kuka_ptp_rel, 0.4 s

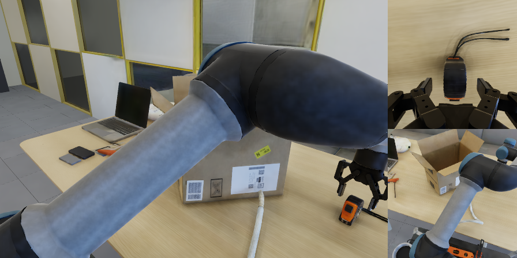R joints -197 -30 47 -96 -92 -10, 794 -107 65, -20 3 -98, -12 -99 0, 70. Camera 42 -190 538, 66 64 -39, 69 -72 0

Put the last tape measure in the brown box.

PTP_REL {A1 0.07, A2 0.09, A3 0.29, A4 -0.38, A5 -0.12, A6 -0.03}
GRIP(30.0)
